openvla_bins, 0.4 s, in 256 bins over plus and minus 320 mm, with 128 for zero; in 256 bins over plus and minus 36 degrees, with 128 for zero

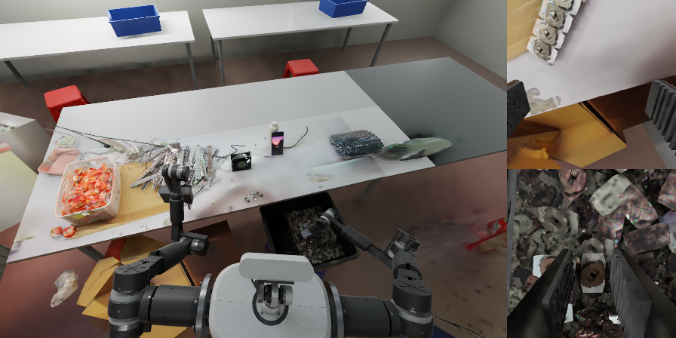R 314 402 1468, -12 44 89, 90 -32 28, 24. L -367 188 1224, -1 64 77, 100 5 -3, 80. Camera 1163, 2 -63 -78

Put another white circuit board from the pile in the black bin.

127 125 124 128 128 128 87 128 128 128 128 128 128 255
